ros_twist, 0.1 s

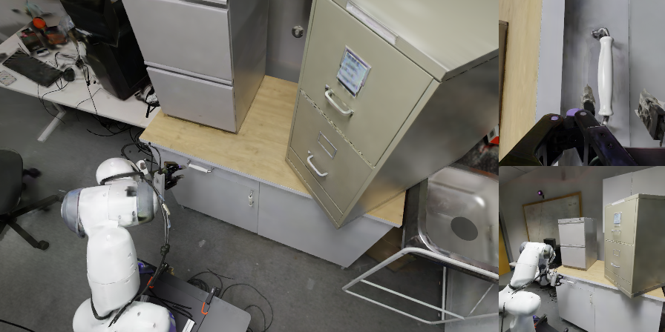R 591 243 -46, 79 -41 -45, -52 -5 -86, 40. Camera 88 -346 1102, 49 23 -84, 42 -91 -1

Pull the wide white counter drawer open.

twist: {linear: {x: 0.128, y: -0.075, z: -0.068}, angular: {x: 0.00, y: 0.00, z: 0.00}}
gripper: {position: 0.040}
